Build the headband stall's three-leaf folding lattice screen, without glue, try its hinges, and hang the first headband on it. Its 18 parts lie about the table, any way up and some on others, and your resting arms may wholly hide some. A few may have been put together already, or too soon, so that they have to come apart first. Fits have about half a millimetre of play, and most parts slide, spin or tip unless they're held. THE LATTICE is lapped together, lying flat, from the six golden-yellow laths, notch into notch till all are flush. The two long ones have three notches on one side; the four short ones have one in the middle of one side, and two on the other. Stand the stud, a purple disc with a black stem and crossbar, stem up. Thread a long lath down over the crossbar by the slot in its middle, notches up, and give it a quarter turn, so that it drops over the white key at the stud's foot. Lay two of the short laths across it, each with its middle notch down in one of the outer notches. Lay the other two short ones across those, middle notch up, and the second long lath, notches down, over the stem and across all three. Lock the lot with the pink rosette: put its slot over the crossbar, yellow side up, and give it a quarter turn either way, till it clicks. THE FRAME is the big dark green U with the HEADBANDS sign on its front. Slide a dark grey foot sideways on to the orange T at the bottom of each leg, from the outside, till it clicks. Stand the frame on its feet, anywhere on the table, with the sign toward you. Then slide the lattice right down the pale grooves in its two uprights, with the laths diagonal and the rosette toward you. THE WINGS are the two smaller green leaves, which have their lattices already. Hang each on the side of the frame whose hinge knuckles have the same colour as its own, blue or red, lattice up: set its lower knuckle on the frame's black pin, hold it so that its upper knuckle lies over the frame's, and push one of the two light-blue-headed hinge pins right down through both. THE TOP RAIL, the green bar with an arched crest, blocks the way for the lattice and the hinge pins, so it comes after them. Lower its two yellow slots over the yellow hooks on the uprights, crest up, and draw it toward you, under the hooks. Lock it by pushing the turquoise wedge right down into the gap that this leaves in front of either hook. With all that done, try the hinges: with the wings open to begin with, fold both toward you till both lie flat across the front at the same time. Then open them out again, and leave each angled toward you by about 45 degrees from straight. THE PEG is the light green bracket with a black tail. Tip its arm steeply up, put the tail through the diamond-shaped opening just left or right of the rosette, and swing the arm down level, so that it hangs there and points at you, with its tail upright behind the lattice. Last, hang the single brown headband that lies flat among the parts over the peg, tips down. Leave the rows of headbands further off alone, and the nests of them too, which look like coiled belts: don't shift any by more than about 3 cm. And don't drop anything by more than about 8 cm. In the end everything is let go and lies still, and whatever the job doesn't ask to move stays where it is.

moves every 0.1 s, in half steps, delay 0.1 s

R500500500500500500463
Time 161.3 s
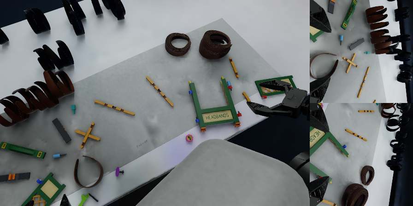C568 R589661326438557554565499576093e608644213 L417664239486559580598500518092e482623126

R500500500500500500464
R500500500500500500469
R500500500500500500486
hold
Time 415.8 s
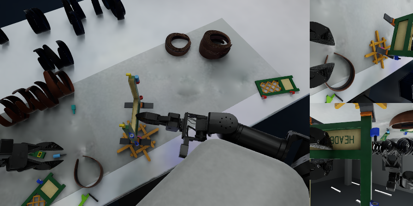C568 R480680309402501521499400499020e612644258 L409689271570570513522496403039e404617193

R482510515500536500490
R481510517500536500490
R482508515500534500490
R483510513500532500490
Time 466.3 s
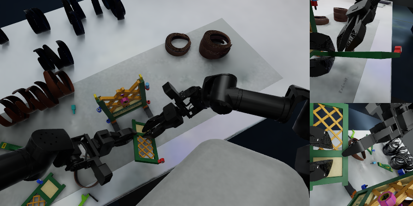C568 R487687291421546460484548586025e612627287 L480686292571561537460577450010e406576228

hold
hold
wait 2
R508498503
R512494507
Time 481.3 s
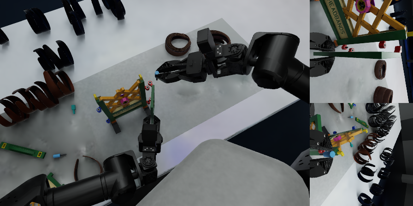C568 R500643335414550513515500599014e626614283 L496688311504551586600500495010e419627222

hold
L489504500
L478508501
L479506499
L490508498
L498510499
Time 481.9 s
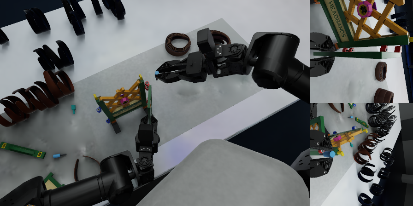C568 R500643335414550513515500599014e626614283 L494689312504551586600500495010e418627221

L500516500
L501518498
L501514496
L501512498
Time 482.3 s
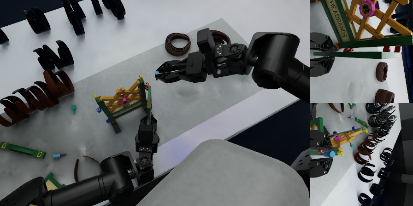C568 R500643335414550513515500599014e626614283 L493691312504550586600500495010e419628221

L501516498
L499512497
L499512497
L499514497
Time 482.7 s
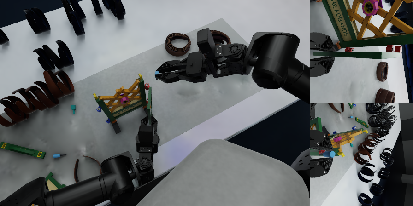C568 R500643335414550513515500599014e626614283 L494693312504550586600500495010e419628221

L499510497
L498506499
Le503506492
Le501506492
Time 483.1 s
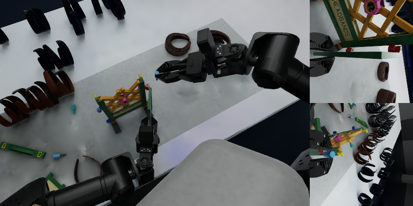C568 R500643335414550513515500599014e626614283 L494694312504551586600500495010e420629220

hold
hold
hold
R492506499
R485512499
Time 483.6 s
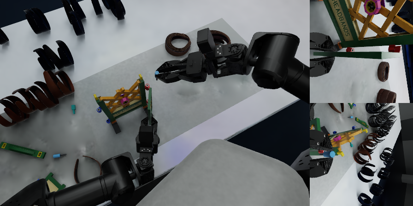C568 R500643335414550513515500599014e626615283 L494694312504551586600500495010e420630220

R489512500
R491512501
R489512502
R489512500
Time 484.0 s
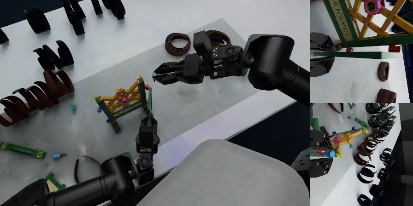C568 R497645334414549513515500599014e625616284 L494694312504551586600500495010e420629220

R491510501
R490510503
R491510501
R493510502
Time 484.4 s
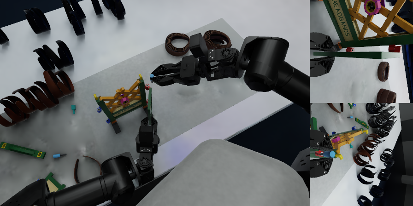C568 R495646334414549513515500599014e623618284 L494694312504551586600500495010e420630220

R493510502
R494510504
R494508504
R495508502
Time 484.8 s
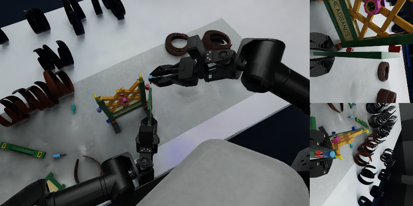C568 R494647334414549513515500599014e622619285 L494694312504551586600500495010e420630220

R493508502
R495508502
R495506502
R495506502499500502490
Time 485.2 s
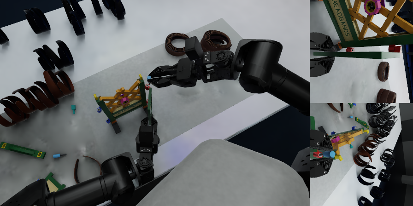C568 R493648334414549513515500599014e621620285 L494694312504551586600500495010e420630220

R493508502
R493510502
R492510499
R493506502
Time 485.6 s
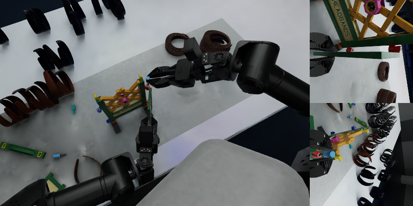C568 R492649334413549512514501599014e620621285 L494694312504551586600500495010e420630220

R497504503
R501502504
R501502503
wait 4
R500490500
R501478496500504500490
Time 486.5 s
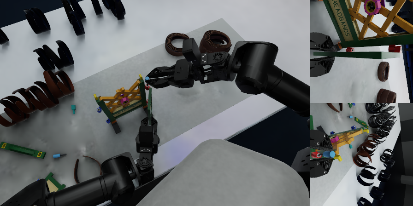C568 R491650334414549512515501599014e620622285 L494694312504551586600500495010e420630220

R500466494
R501464492502502501490
R504468495500504500490
R502464494
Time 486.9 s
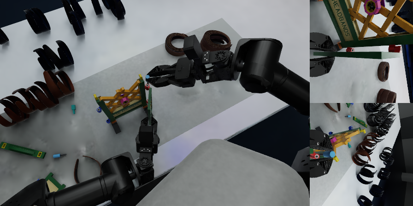C568 R492645333414549515518501598014e620621285 L494694312504551586600500495010e420630220

R507478488502508501490
R509490480502512501490
R511500470500512500490
R511500474500512500490
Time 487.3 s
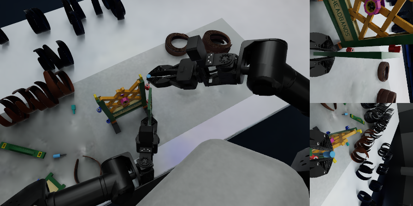C568 R493641331415549521525501597014e621621284 L494694312504551586600500495010e420630220

R509498476500510500490
R504500484
R500506489
R500512494
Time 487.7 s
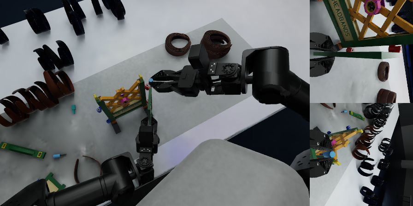C568 R495642327417549527531500595014e623622281 L494694312504551586600500495010e420630220

R500512494
R501512492500500500490
R499512491
R499512491500502500490
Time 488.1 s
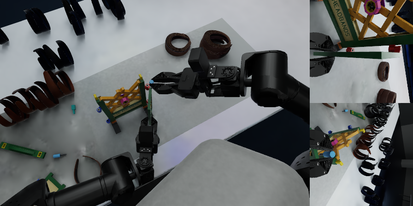C568 R495644327417549527531500595014e624623279 L494694312504551586600500495010e420630220

R500510494
R498508493
R498508495
R498508493
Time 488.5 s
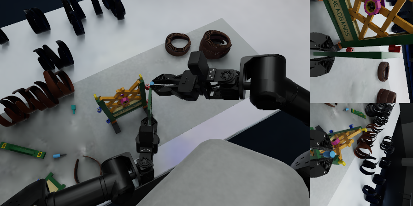C568 R496646327418549529533500595014e624624278 L494694312504551586600500495010e420630220

R498508493
R498508493497500501490
R498508493
R499508496
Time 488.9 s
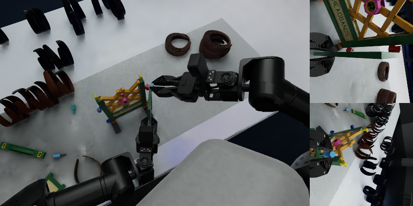C568 R496648326418549528533500595014e625624277 L494694312504551586600500495010e420630220

R499508496500502500490
R499510496
R498508493
R498504493
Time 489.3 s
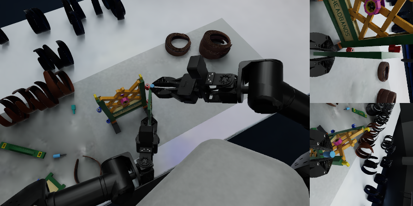C568 R496650326418549529534500594014e625625276 L494694312504551586600500495010e420630220

R498502495
R498500495
R498498495
R498498495
R498498495
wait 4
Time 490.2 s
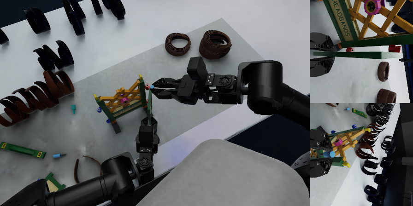C568 R496650325418549529534500594014e625625276 L494694312504551586600500495010e420630220

R497500508500494500490
R495500515500488500490
R501500522501494498490
R501500520501494498490
R498502516500490500490
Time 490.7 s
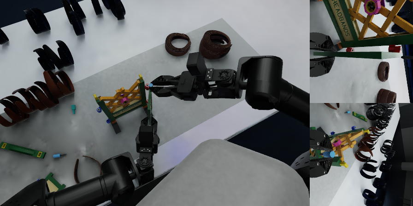C568 R494650327416549523527501596014e624623278 L494694312504551586600500495010e420630220

R499502521501492498490
R499502519501494498490
R498500518501494498490
R498502516501494498490
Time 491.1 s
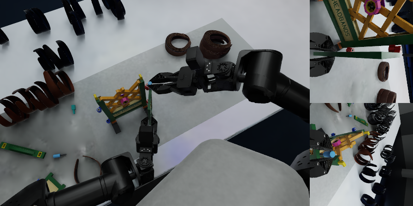C568 R494650329415549517521502598014e623622281 L494694312504551586600500495010e420630220

R499500515
R500502513500496500490
R498502512
R499504515501498498490
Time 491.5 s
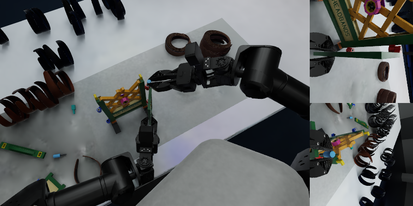C568 R493650331414549514517502599014e622622283 L494694312504551586600500495010e420630220

R498502512
R498502512500498500490
R499502508
R497502509
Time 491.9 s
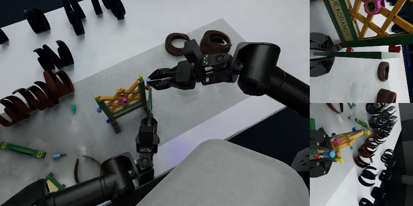C568 R492650332414549512515502599014e621622284 L494694312504551586600500495010e420630220

R495502509
R495502509
R495504509
R495504509
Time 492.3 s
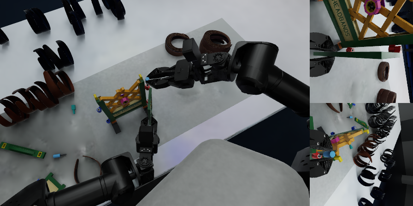C568 R491650333414549512515502599014e619622285 L494694312504551586600500495010e420630220

R498504506
R501502504
R501502504
R501502504
R502502505
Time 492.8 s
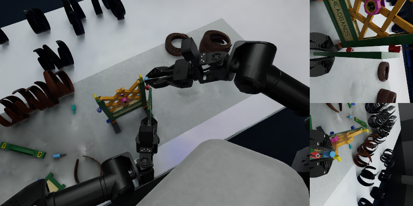C568 R490650334414549512515502599014e619623285 L494694312504551586600500495010e420630220

hold
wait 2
R502504501
R501508503
R500512500
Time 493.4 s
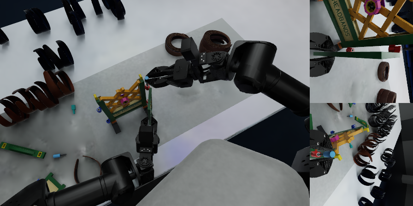C568 R491651335414549513515501599014e619623285 L494694312504551586600500495010e420630220

R501512498
R499510497
R498508499
R498508499
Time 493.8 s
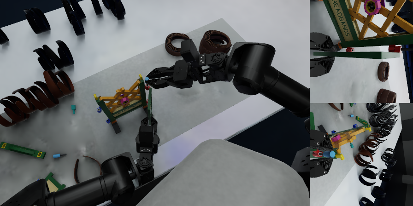C568 R491652335414549512515501599014e619623285 L494694312504551586600500495010e420630220

R500510500
R500512500
R502514501
R500508500
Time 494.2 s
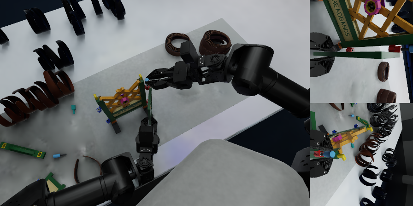C568 R491654335414549512515501599014e619624284 L494694312504551586600500495010e420630220

R500510500
R500510500
R500508500
R500506500
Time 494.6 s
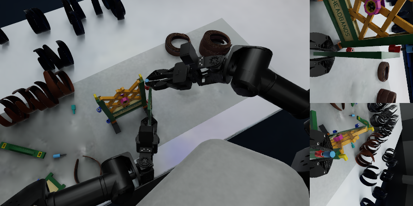C568 R491656335414549512515501599014e619624284 L494694312504551586600500495010e420630220

hold
hold
hold
R500504500
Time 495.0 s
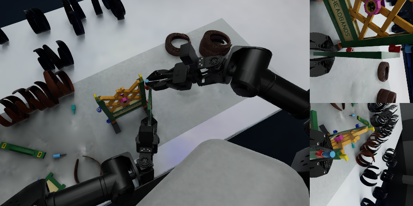C568 R491656334414549512515501599014e619624284 L494694312504551586600500495010e420630220

R500508500
R500508500
R500506500
R500506500
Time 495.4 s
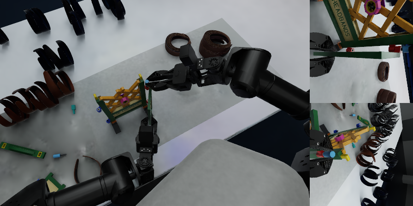C568 R491657334414549512515501599014e619625283 L494694312504551586600500495010e420630220

R500508500
R500508500
R500504500
hold
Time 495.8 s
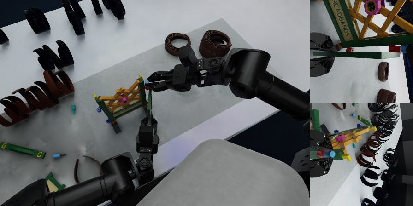C568 R491658334414549512515501599014e619625283 L494694312504551586600500495010e420630220

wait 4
R500502500501498498514
R500502500501498498514
R502502501498500499511
R500496500499500502505
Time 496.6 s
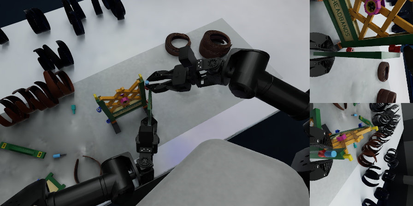C568 R491659334414550512515501599024e618625283 L494694312504551586600500495010e420630220

R500496500
hold
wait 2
R506494500
R513490498
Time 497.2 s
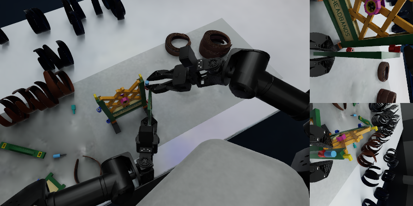C568 R491659335414549512515502599026e619625283 L494694312504551586600500495010e420630220

R518490498
R517490495
R515492495
R512492496
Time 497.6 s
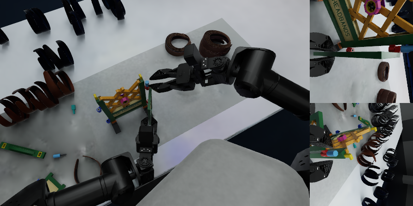C568 R494657334414549512515502599026e621623282 L494694312504551586600500495010e420630220

R510496497
R510496497
R510496497
R508496496
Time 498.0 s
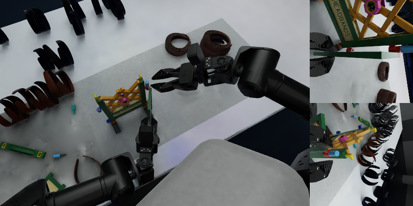C568 R496656334414549512515502599026e623621282 L494694312504551586600500495010e420630220

R508496496
R508496496
R507496498
R508496496
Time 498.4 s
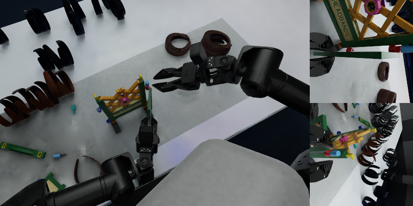C568 R498655334414549512515502599026e625620281 L494694312504551586600500495010e420630220

R508496496
R508496496
R506496496
R508496496
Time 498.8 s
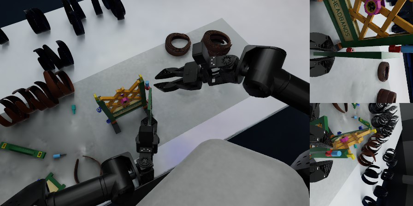C568 R499654334414549512515502599026e626618281 L494694312504551586600500495010e420630220

R508496496
R507496498
R503498497
hold
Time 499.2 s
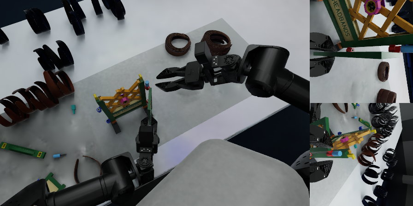C568 R500653334414549512515502599026e627617280 L494694312504551586600500495010e420630220

hold
hold
L510500502500486500491
L523500502500472500491
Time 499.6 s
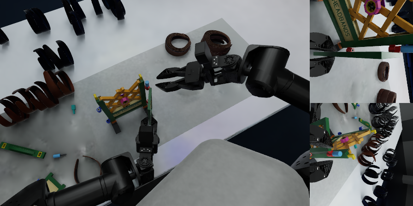C568 R500653333414549512515502599026e627617280 L494694312502551586600500497010e421631220

L532500505501466498491
L531500507501466498491
L530500511501468498491e584554503
L530498511501468498491e589552496
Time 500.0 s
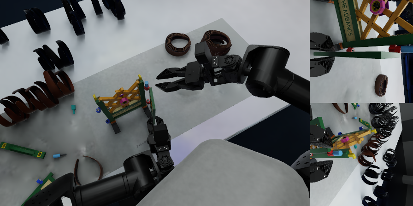C568 R500653333414549512515502599026e627617280 L498695313482550585598501520010e434639224

L519498507501480498530
L509498503501494498530
L501498503501500498525
L503498503501500498509
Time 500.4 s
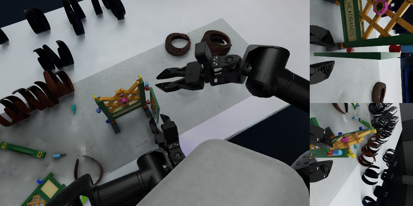C568 R500653333414549512515502599026e627617280 L501695314473550582595501531033e443645223

L503498503
L504496501
L504496501
L504498501
L520500509500508500500
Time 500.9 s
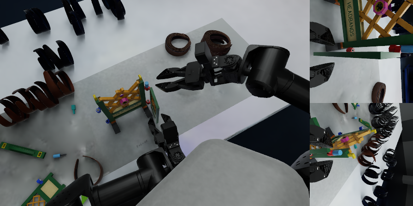C568 R500653333414549512515502599026e627617280 L501695314473550582595500531038e443644224

L537502516500516500500
L539500521502520501500
L537500520501522503500e504504495
L533500525499522502500e502504494
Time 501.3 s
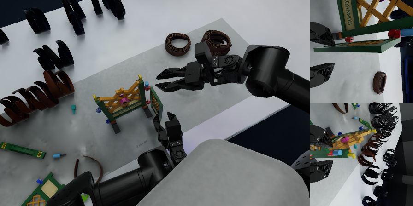C568 R500653333414549512515502599026e627617280 L509695317483550585598500520038e444644225

L530502528498522499500
L523500536500522500500
L519498541501522503500
L514498543501524503500
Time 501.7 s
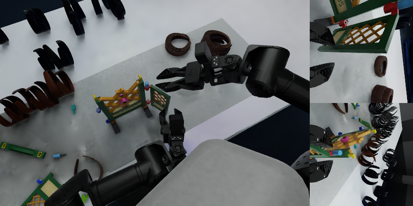C568 R500653333414549512515502599026e627617280 L516695323498551586600499503038e443643226

L511496545502524501500
L493492514501512503500e482492498
L480488486e479500482
L486488474
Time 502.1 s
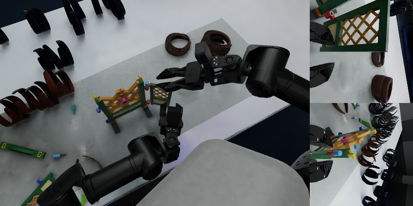C568 R500653333414549512515502599026e627617280 L517694328509550586599500490038e440640229

L491482465
L492476457
L499486468
L500498487
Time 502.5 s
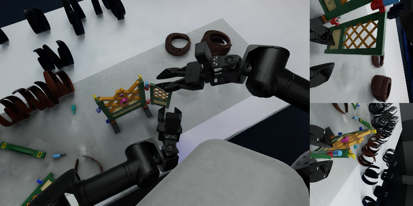C568 R500653333414549512515502599026e627617280 L516690321508550586600500490038e436639226

L499504497
L499504497
L499502497
L499502497
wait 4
L475498480495502502494
L452496461488506504494
L439492458488506504495
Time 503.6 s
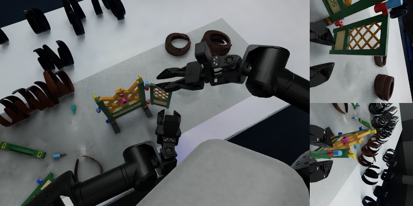C568 R500653333414549512515502599026e627617280 L513690317509553584599501489036e433638224

L460488477495504502500
L460490477494504504500
L451490465490506505500e457480465
L438488460490506505500e451474454
